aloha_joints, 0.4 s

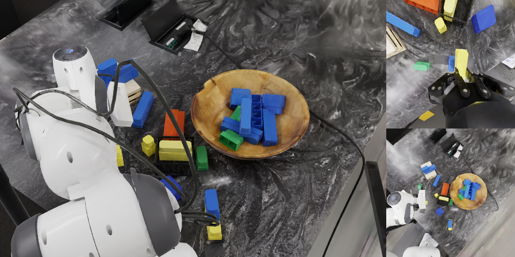R joints 32 -27 13 -149 7 122 -90, 268 278 126, 0 -1 -100, -78 -63 1, 25. Camera -258 -250 1070, 58 27 -77, 43 -90 0
[0.565, -0.473, 0.230, -2.602, 0.128, 2.122, -1.572, 0.29]

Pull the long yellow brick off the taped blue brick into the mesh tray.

[0.497, -0.533, 0.145, -2.575, 0.086, 2.030, -1.596, 0.00]
